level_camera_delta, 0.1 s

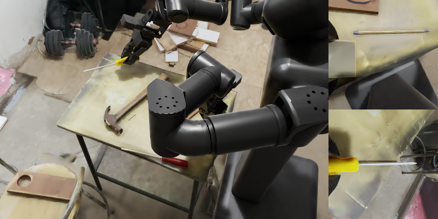R -160 972 928, -60 78 -19, -32 -2 95, 26. L 175 976 622, 13 98 13, 72 -1 -69, 53. Camera 1023, 0 82 57, 100 0 0

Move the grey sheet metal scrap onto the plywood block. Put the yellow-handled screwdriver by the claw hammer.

R499500467498503500474 L472500514500501501459
